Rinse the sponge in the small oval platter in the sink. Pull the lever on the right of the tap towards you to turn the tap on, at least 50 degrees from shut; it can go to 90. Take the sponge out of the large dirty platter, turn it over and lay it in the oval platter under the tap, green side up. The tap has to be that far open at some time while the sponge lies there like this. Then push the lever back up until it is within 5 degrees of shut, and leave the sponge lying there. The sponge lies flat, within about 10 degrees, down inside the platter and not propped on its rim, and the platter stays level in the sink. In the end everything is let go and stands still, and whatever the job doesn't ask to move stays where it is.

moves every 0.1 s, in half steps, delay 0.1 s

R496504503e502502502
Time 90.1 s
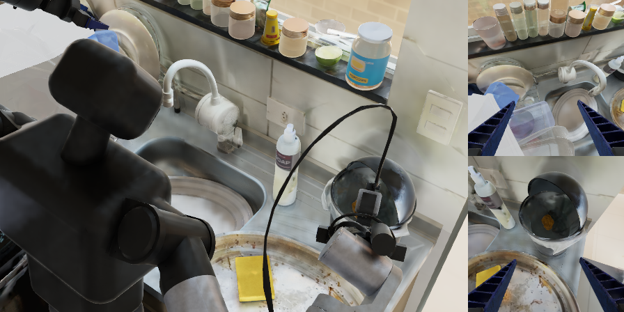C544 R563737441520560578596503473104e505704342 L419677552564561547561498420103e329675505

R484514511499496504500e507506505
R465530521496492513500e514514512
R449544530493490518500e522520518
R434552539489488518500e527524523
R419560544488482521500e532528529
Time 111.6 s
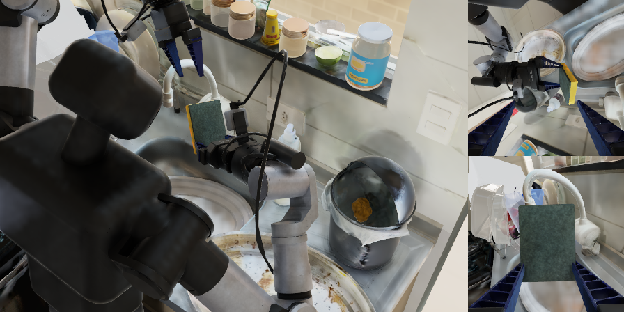C544 R481730504446531578584524549072e520742397 L475684503526585453453553570103e395646518

R445628555460496502490e489512580
R433640545458492494490e485508582
R427650534457492488490e481504581
R428654520457492480490e478500579
R436652506460490471490e476496578
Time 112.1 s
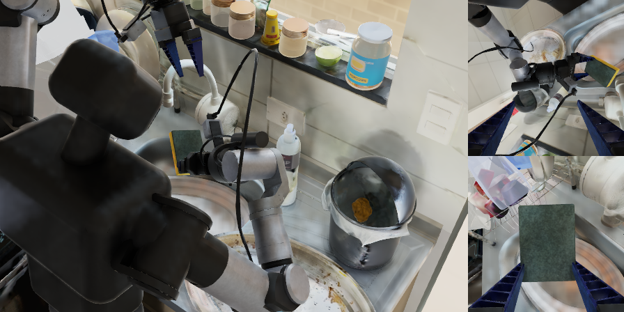C544 R466767515447561559585534540072e516744416 L475684503526585453453553570103e395646518

R448644496465490466490e475494574
R465632488471492463490e474492566
R483620483474492460490e475490560
R497600484480492461490e477488553
R508580488487494462490e480488543
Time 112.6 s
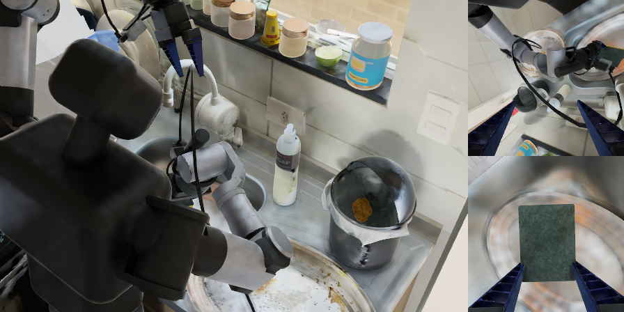C544 R458799513469587538591515539072e510743432 L475684503526585453453553570103e395646518

R514560489492494467490e482490534
R515542493495494474490e488492525
R514524497497498484490e493494516
R506508499499500494490e497498507
hold
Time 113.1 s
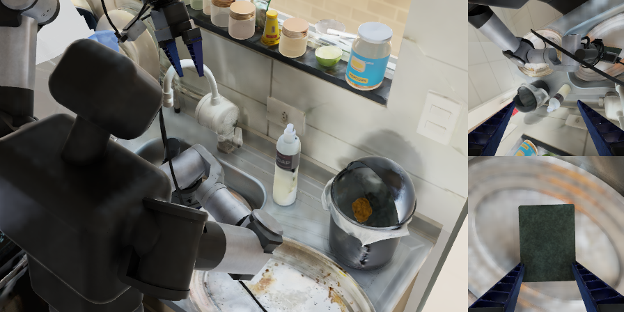C544 R460809511484593533591500541072e506741438 L475684503526585453453553570103e395646518

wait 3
R502520500
R502540500
R499540496
R500528498
R498514500500498500528
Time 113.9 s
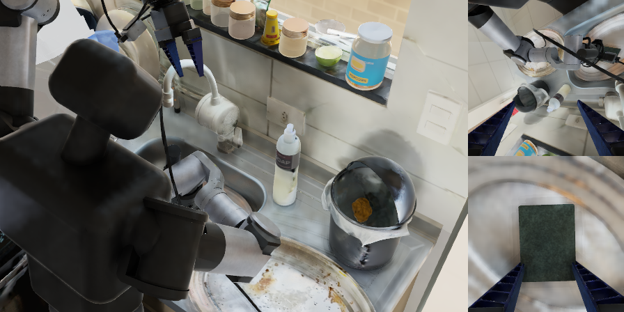C544 R461815511485593533591500541072e506743437 L475684503526585453453553570103e395646518

R498506498500498500528e503494506
R498500498500500500519e505494505
hold
hold
hold
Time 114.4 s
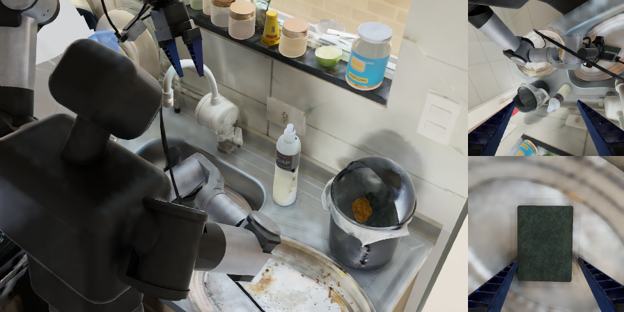C544 R461816511485593533591500541099e506742438 L475684503526585453453553570103e395646518

hold
R500472500
R500444500
R499446506502500500478
R499464504500500500478
R500474502500500502460
R501474504500500502460
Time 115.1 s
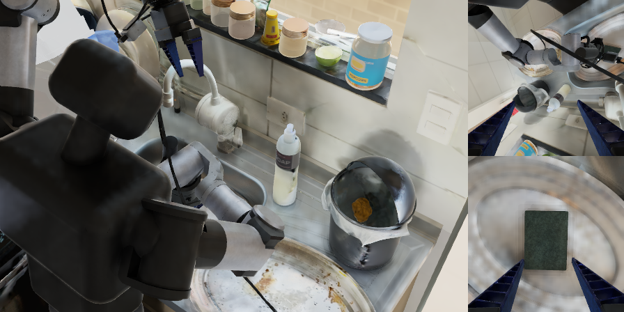C544 R460806511485593533591500542066e508739439 L475684503526585453453553570103e395646518

R502486502500502500460e510486508
R500494502500502500460e507490507
R500500500500500500466
R500500500500500500483
hold
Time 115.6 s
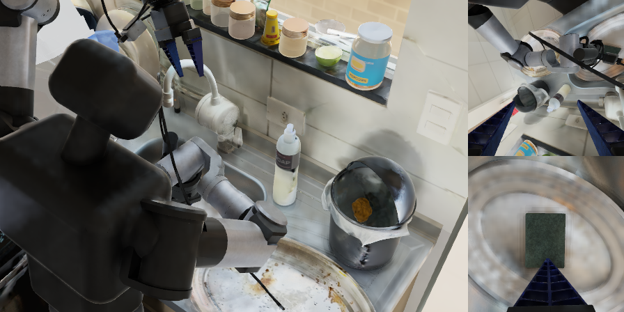C544 R461804511485593533591500541000e510737440 L475684503526585453453553570103e395646518

hold
R519482525507506503500e509496496
R569430583526524509500e528484489
R633362642547544513500e551470478
R678310658562550515500e560460472
R676302625559544511500e554462472
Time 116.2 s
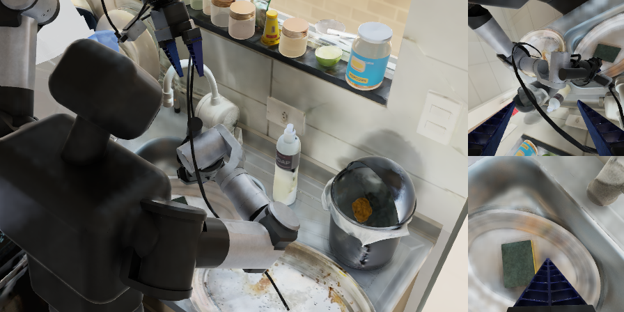C544 R479785531488582556598499522000e515734438 L475684503526585453453553570103e395646518

R628356572540530507500e535474479
R550434529517512503500e513488492
R509488504
R500500500
hold
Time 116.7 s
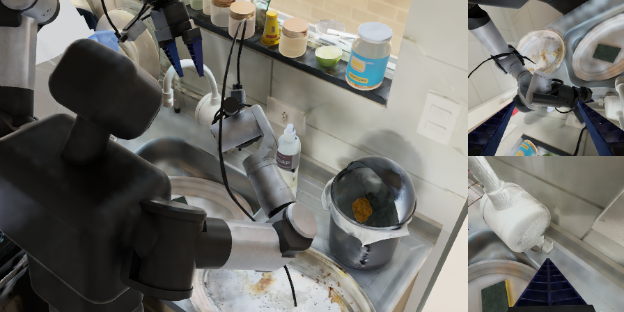C544 R500761544497566575600500504000e522728435 L475684503526585453453553570103e395646518

hold
R513502526
R527502554
R532500559
R521514557
R512528561
R503522536
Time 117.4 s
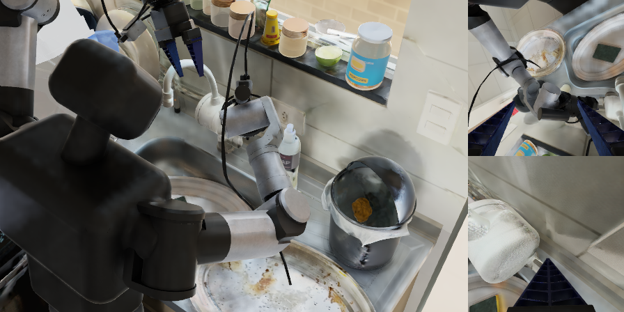C544 R505764559496566575600500505000e518726442 L475684503526585453453553570103e395646518

R503516516
R500514512
R486514492
R476508472
R468506461
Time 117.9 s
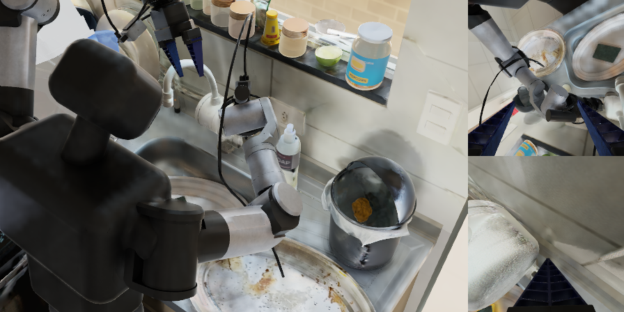C544 R503767559497566575600500504000e516727444 L475684503526585453453553570103e395646518

R468506459
R471512463
R473516466
R476526468
R478530472
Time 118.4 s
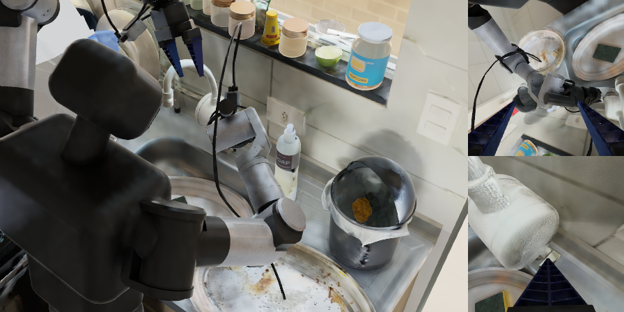C544 R496770550497566575600500504000e517732438 L475684503526585453453553570103e395646518

R480520469
R480508469
R483500475
R489502486
R494500489
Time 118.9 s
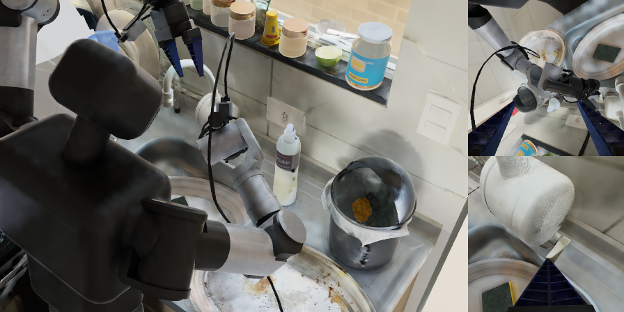C544 R492772544497566575600500504000e517735434 L475684503526585453453553570103e395646518

R493498487
R493498487
R494500489
R496500491
R496500491
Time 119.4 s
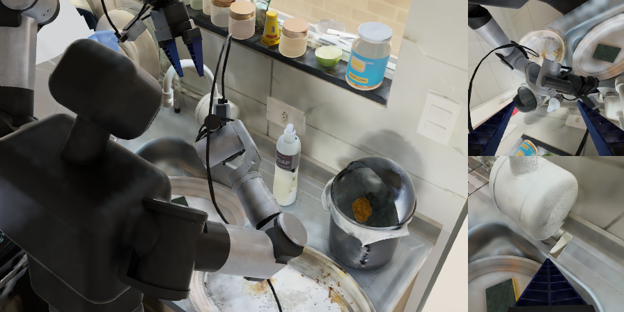C544 R490771542497566575600500504000e518735433 L475684503526585453453553570103e395646518

R496500491
R496500491
R497500494
hold
hold
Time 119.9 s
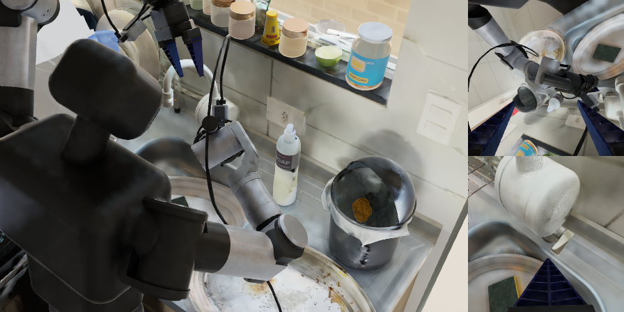C544 R490771540497566575600500504000e518736432 L475684503526585453453553570103e395646518

hold
R497524494
R494546491
R498548498
R505534513
R518502531
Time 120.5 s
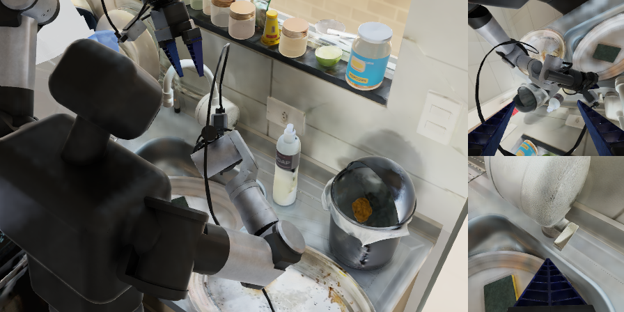C544 R489778541497566575600500504000e517737431 L475684503526585453453553570103e395646518

R528476540
R533452543
R530448539
R522458532
R519470527
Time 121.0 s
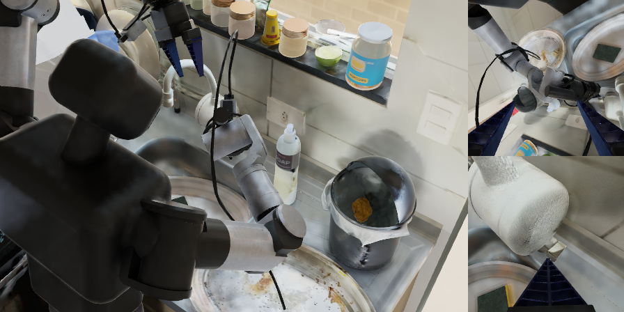C544 R495771548496566575600500504000e517733437 L475684503526585453453553570103e395646518

R513486516
R510490512
R508494511
R506494509
R503496506
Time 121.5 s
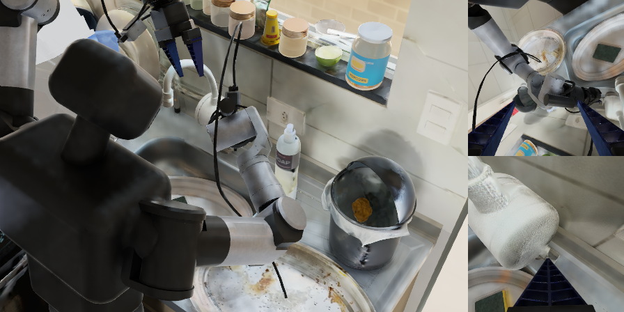C544 R498769552497566575600500504000e517730439 L475684503526585453453553570103e395646518

R503496504
R503496504
R502496502
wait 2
R494484477502500500521
R484470450502500500521
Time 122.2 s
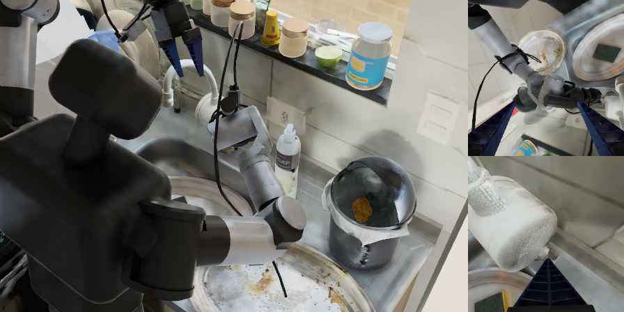C544 R498767550497566575600500504006e518730438 L475684503526585453453553570103e395646518

R485476454500498500514
R479468445500498500540
R476456425500500500540
R468440418500500500540
R467434421500500500540
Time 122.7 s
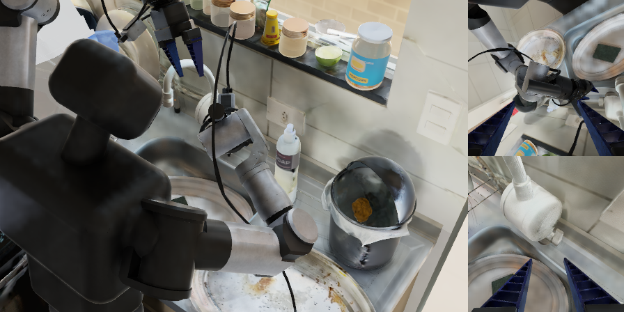C544 R492757534497566575600500504065e523730431 L475684503526585453453553570103e395646518

R479458453502498500538
R491486485502498500522
R500502498498500500507
hold
hold
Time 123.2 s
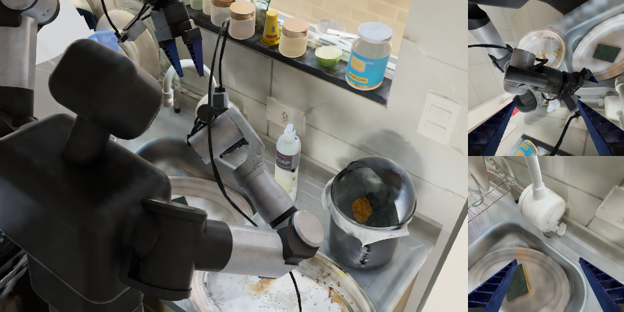C544 R490751528497566575600500504102e525729429 L475684503526585453453553570103e395646518

hold
hold
hold
hold
hold
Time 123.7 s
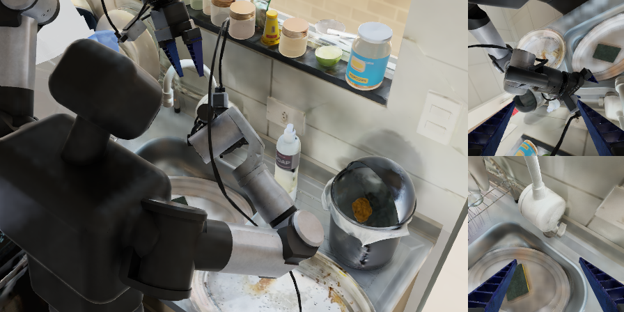C544 R490751528497566575600500504102e525729430 L475684503526585453453553570103e395646518

hold
hold
hold
hold
hold
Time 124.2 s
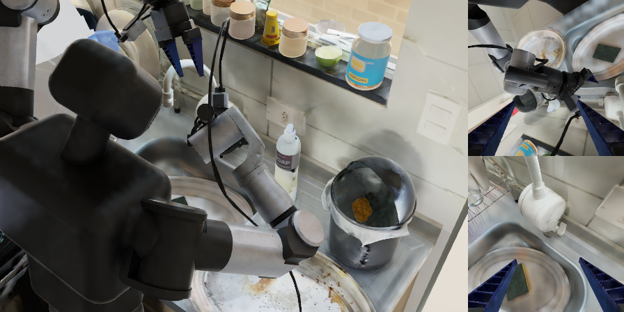C544 R490751528497566575600500504102e525729430 L475684503526585453453553570103e395646518

hold
hold
hold
hold
hold
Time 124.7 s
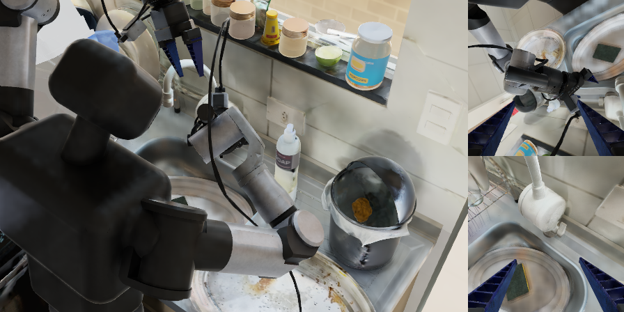C544 R490751528497566575600500504102e525729430 L475684503526585453453553570103e395646518

done
